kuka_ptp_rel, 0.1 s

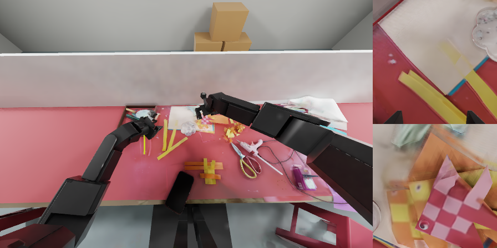R joints -46 22 72 -75 -65 -26 65, 582 -93 71, 9 16 -98, 37 -92 -11, 100. L joints -2 -26 -10 101 18 -32 -41, 494 178 119, 59 -47 -66, -71 -69 -14, 45. Torso joints 39. Base. Camera 217 26 617, 49 0 -87, -1 -100 0

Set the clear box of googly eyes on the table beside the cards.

R: PTP_REL {A1 0.00, A2 0.75, A3 0.28, A4 0.00, A5 -0.17, A6 4.53, A7 -1.31}
R: GRIP(100.0)
L: PTP_REL {A1 0.00, A2 -1.10, A3 -1.47, A4 0.61, A5 1.16, A6 -2.45, A7 -0.68}
L: GRIP(32.5)
